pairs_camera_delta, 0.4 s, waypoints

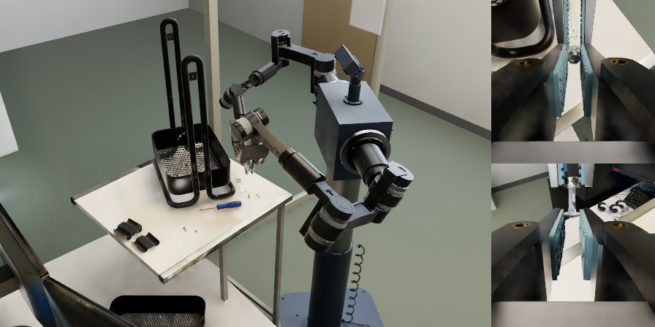R 13 22 1902, 15 89 -42, -99 11 -12, 11. L 17 10 1861, -8 43 90, 99 -10 14, 9. Camera 1251, 0 -83 -56

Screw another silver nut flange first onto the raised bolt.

R: position x=+2 y=+0 z=-1 rotation rx=+0.1 ry=-0.1 rz=+0.1 grip=-11 | L: position x=-1 y=+1 z=+4 rotation rx=-0.3 ry=+0.2 rz=+0.0 grip=-9
